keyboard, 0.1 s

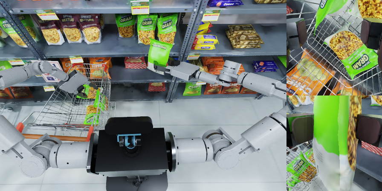R 102 812 752, -77 26 59, 64 35 68, 27. L -403 1079 669, 25 94 24, -79 34 -50, 96. Camera 928, 1 86 51, 100 -1 0

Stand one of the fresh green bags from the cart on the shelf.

R> x11 L> d3 s6 i1 e9 j2
